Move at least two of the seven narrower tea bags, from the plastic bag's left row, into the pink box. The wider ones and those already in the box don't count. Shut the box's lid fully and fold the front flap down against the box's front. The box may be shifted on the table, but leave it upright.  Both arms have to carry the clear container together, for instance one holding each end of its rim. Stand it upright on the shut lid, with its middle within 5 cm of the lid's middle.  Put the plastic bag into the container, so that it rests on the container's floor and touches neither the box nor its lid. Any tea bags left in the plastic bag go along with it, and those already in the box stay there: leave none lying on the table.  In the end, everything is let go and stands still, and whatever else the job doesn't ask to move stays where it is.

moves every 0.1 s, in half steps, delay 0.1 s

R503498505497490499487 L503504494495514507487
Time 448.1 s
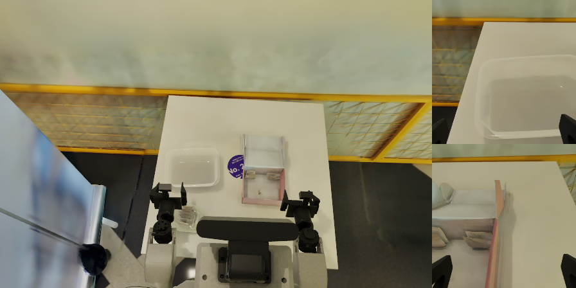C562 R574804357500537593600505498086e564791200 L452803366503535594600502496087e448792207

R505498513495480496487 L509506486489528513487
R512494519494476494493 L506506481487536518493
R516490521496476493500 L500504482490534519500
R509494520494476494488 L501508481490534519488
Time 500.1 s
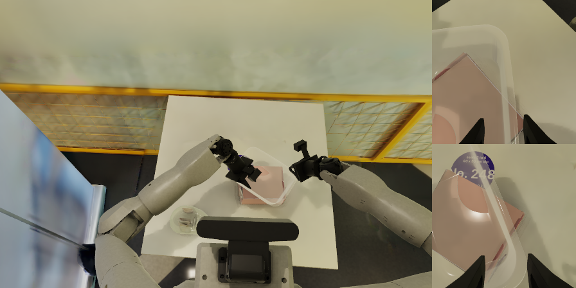C562 R571794379458582540582515555034e661725276 L526797359549578461433506426025e416770314

R533476516511484503500 L435498489502514517500e443444525
R524476512510478506500 L433498484500516518500e442434531
R523478510510482506500 L433494488500516518500e446434531
R527478513510484506500 L428492497500514518500
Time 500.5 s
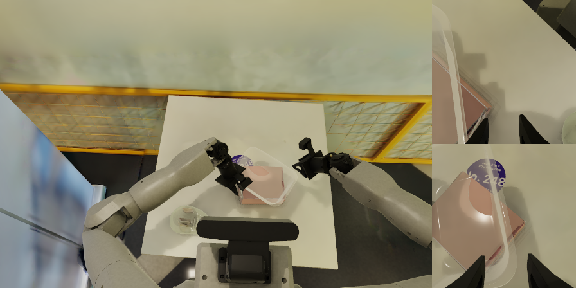C562 R575789381448576539572515568034e663722273 L512798355533583455424495435025e406762317

R524476512510478506500 L430496492500516518500
R524480512509482504500 L441502486499516516500e461448516
R524476515512482505500 L442508481499516516500e460442519
R522474511511478508500 L431504485499516519500
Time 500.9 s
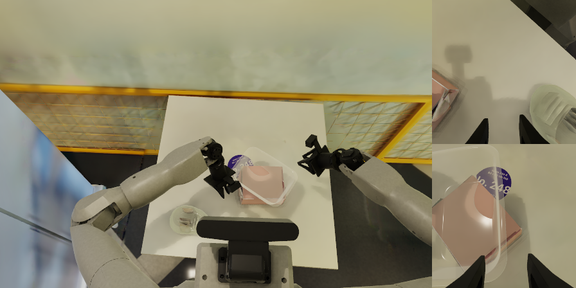C562 R578785383438570535560513579034e664720272 L500801349516585450418483445025e399753319

R523480510510482506500 L434494499501514515500
R525478514509482504500 L439508492501514515500e469452510
R522478511510478506500 L438520481498516517500e470448511
R521478514510480506500 L438518481498516517500
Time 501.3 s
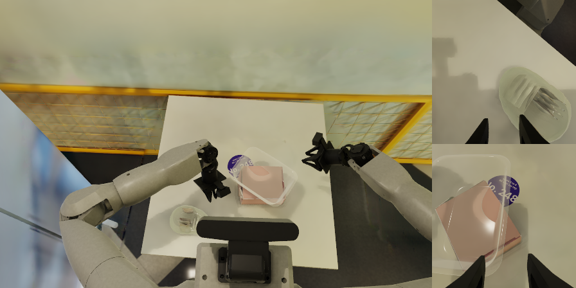C562 R581781384430565529546511588034e664718272 L487804345500585448416472454025e394746320

R520478512510482506500 L439512496501514515500
R519476510510480506500 L439520492501514515500e479462507
R517478511510480506500 L442528481499514514500e481458510
R516476514510480506500 L442530485499514514500
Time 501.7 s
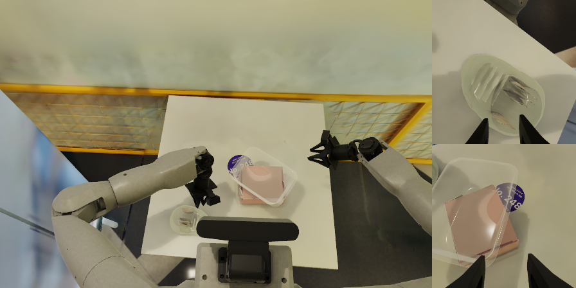C562 R585777385423560522533508594034e663718274 L475810342485584447415462463025e390740321

R516476514510478506500 L447524499502512512500
R516476514510480506500 L453528493500512513500e494482506
R511484512506490503500 L469522489498508510500e496480509
R506488508504492503500 L477514499499506507500
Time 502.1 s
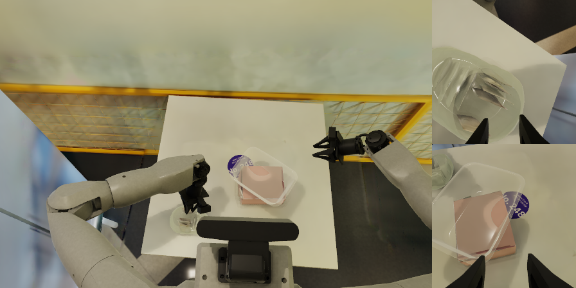C562 R587773386418556515521505598034e663719276 L466816339475581448416454470025e388737321

R507488505505490504500 L481508508502506504500
R508488507506490503500 L479512502501506506500
R508490507505492502500 L479514495498506505500
R506490506504494500500 L484512495500504504500
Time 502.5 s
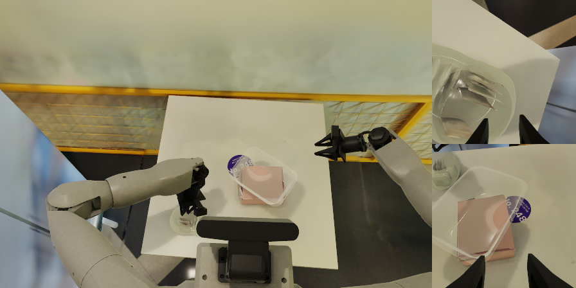C562 R588772387416554511516503599034e662719278 L463817340471581449417452472025e388736321

R506492506503494501500 L487510498
R505492504503494501500 L486508496499504503500
R506492506504496503500 L486508496
R505492504505496502500 L489510497499504503500
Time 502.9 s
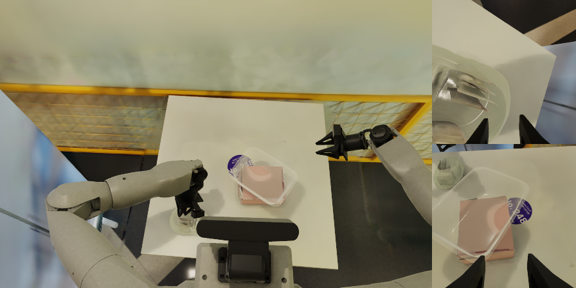C562 R589771387415553509512502599034e662719279 L460819339468580450417451474025e388737321

R505494504503496501500 L490508498
R504496503 L495504498
R500496504
R499496503
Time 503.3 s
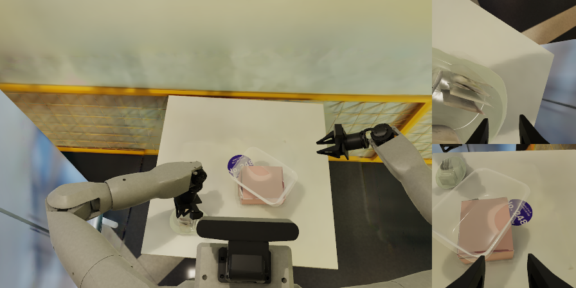C562 R589770387415552508510501599034e661719279 L459820339467580450417450475025e387737320

R501496502
hold
hold
hold
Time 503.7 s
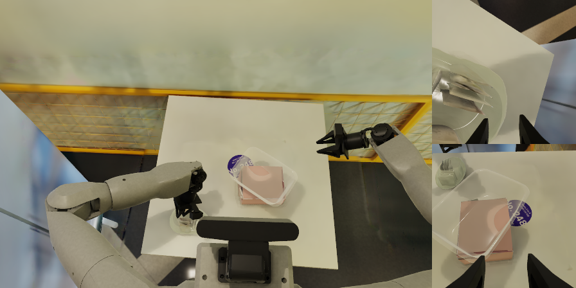C562 R589770388415552508510501599034e661719279 L459820339467580451417450475025e387738320

hold
L486526499
L472550494
L462564488
L463562486
L473548492e496530475
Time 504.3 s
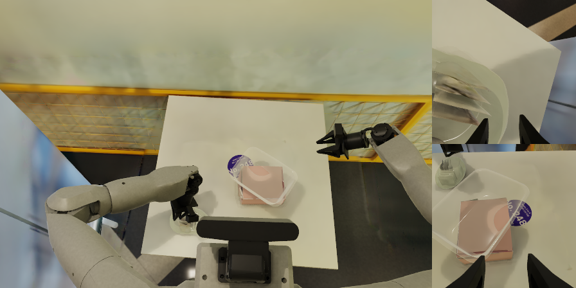C562 R589770388415552508510501599034e661719279 L453831338466580450417449475025e386740317

L479538495e496530475
L483544489
L476546481
L485524488498500501494
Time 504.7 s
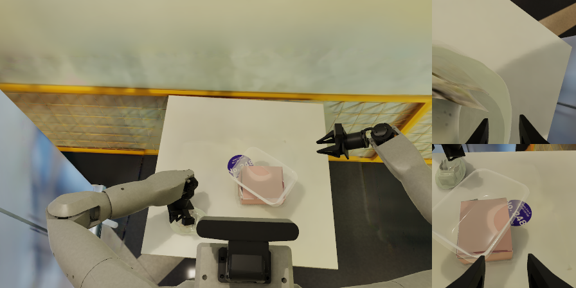C562 R589770388415552508510501599034e661719279 L449838336466580450417450475024e386744314

L495508498501500502494
L499502503501500502488
L501500502500500500490
L503502501500500500492
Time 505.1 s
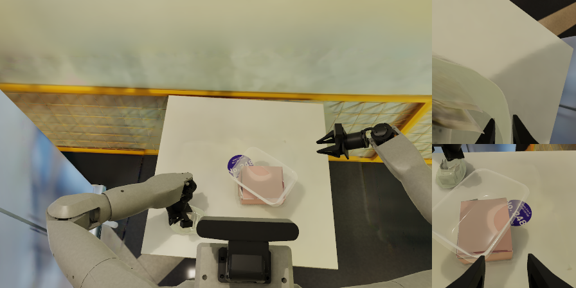C562 R589770388415552508510501599034e661719279 L448838336465580450418449476010e385744313

L503502501500498500494
L503502501500498500495
L501502502502500499495
L501502502502500499504
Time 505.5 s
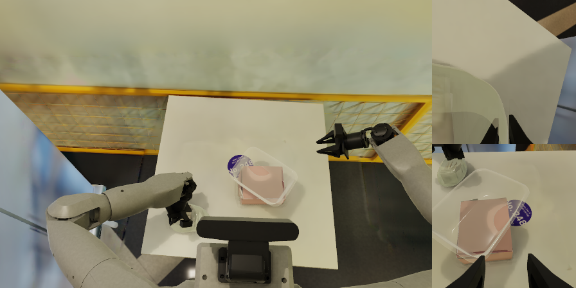C562 R589770388415552508510501599034e661719279 L448838336465579450418449475009e385744313

L503488501
L503474501
L502454499e485490490
L494438501e481484490
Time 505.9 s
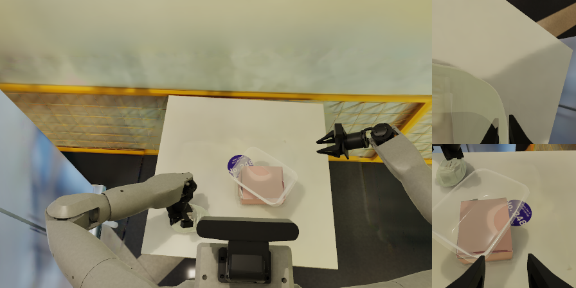C562 R589770388415552508510501599034e661719279 L449835336465580451417449475009e384743313

L496426500
L495418498
L496444500
L497472511
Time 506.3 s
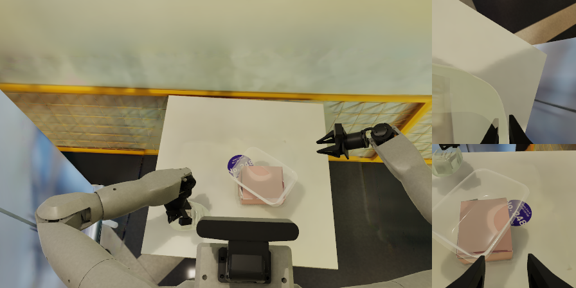C562 R589770388415552508510501599034e661719279 L449822336467580451417450475009e381739312

L496494505
L494498494
L495498496
L496496497
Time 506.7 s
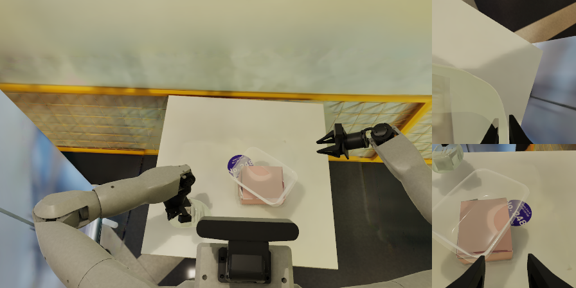C562 R589770388415552508510501599034e661719279 L449821337466581451417450474009e380737313

hold
hold
hold
hold
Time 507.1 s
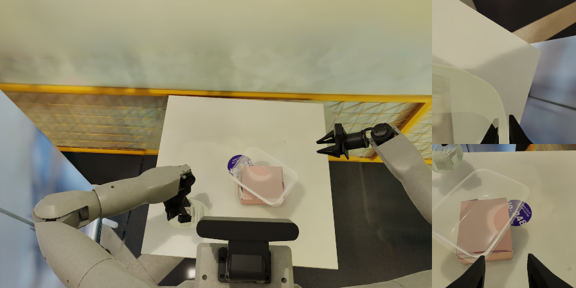C562 R589770388415552508510501599034e661719279 L448821336466580451418449475009e380736313

L514476504497484499500
L528452506497466499500
L534436514498460501500
L531432524501460502500
L533432519500460500500
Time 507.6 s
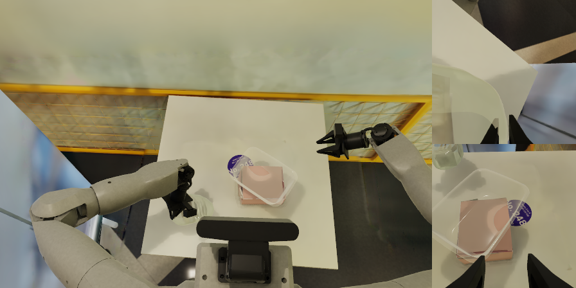C562 R589770388415552508510501599034e661719279 L455810337481578440429447454009e379733314

L531436515500462500500
L532438513499462498500
L533440512499460498500
L539448513500460500500e492468506
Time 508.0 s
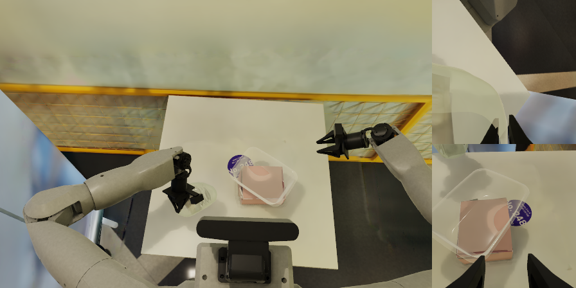C562 R589770388415552508510501599034e661719279 L462799339497577436442447438009e378729314

L541454517498460501500e494468510
L549458524500462500500
L560464527500460500500
L566482522498462501500
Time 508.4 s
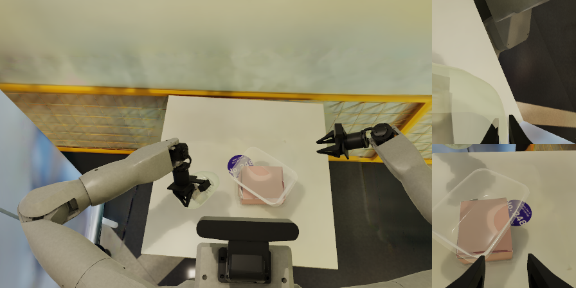C562 R589770388415552508510501599034e661719279 L471791342515577438463446425009e378726315

L571494519497464499500
L550502510499478498500e514500518
L550502510497478499500e514498518
L560496523498470501500
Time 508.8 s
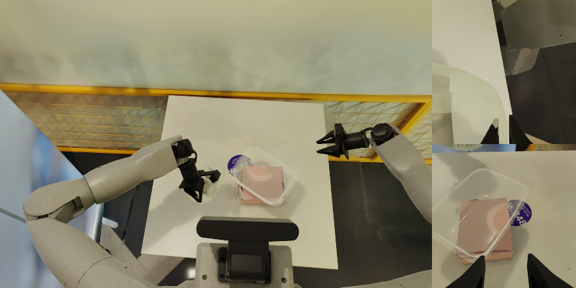C562 R589770388415552508510501599034e661719279 L482792344528575440480443420009e380728317

L552490525502478499500
L556498511499478498500
L565504511496470500500
L550506505496478500500e515510512
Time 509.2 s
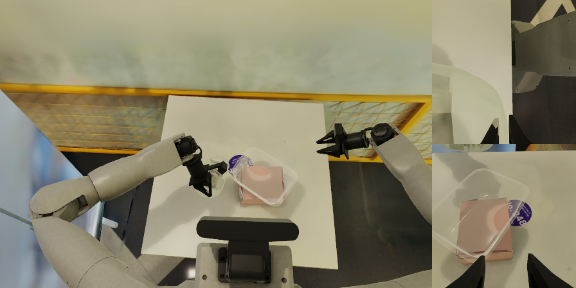C562 R589770388415552508510501599034e661719279 L493790350540575448498444417009e383730320

L554504508497478499500
L564494523500470500500
L556482529502474499500e516448539
L562480533504472500500e522460538
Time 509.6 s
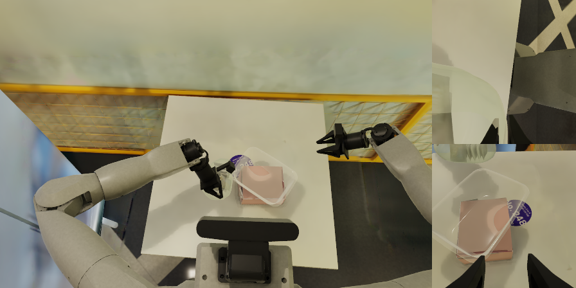C562 R589770388415552508510501599034e661719279 L502792350548574453512441420009e386727324

L574486529502468499500
L553492515500480500500
L554498508497480499500
L564500518500470500500
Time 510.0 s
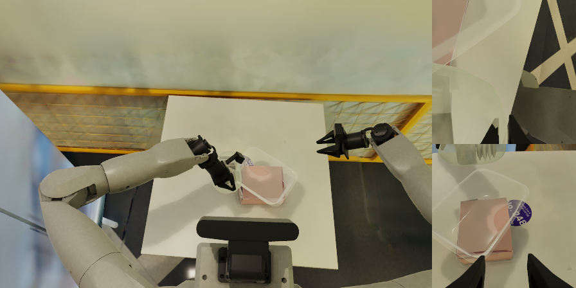C562 R589770388415552508510501599034e661719279 L513790356556575464527443423009e390725328

L554498508496478497500
L556502504496478497500
L564504514498470501500e530512518
L554498508496478497500e525502518
